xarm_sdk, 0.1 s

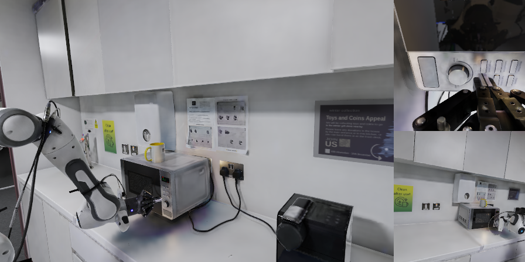R 611 -46 122, 96 -29 -6, 6 -2 100, 0. Camera -82 -803 580, 79 59 -14, 60 -80 -4
arm.set_servo_cartesian([611.0, -45.9, 121.8, 93.7, -0.1, 73.1])
arm.set_gripper_position(1)

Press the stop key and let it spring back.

arm.set_servo_cartesian([615.0, -51.3, 123.4, 92.6, -0.3, 72.7])
arm.set_gripper_position(3)
